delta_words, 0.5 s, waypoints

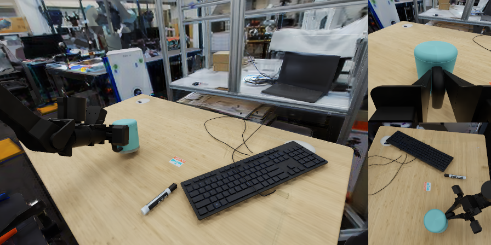R -271 309 551, 23 46 86, 97 0 -26, 15. Camera 430, -4 47 88, 100 9 0

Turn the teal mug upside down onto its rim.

R down 9 away 8 tipaway 5 tipright 1 close 15
